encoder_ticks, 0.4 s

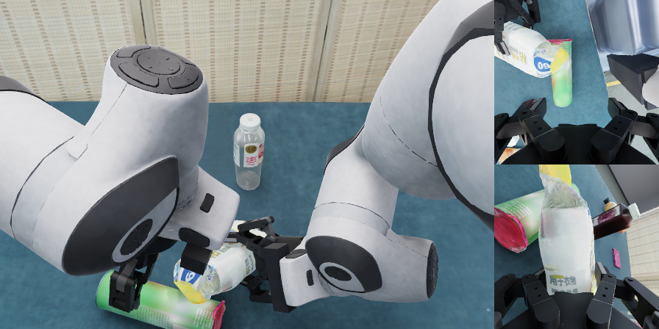R joints 6 5 8 -161 124 132 89, 377 -45 95, 41 74 -54, 67 16 73, 54. L joints -16 -38 -24 -160 -6 122 32, 267 69 243, 5 16 -99, -95 32 0, 85. Camera -39 -33 765, 68 -5 -73, -4 -100 3
2119,2103,2134,220,3462,3554,3066,54,1861,1620,1777,228,1984,3432,2407,85

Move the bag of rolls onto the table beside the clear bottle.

2115,2051,2130,193,3438,3542,3089,14,1861,1620,1777,228,1984,3432,2407,85
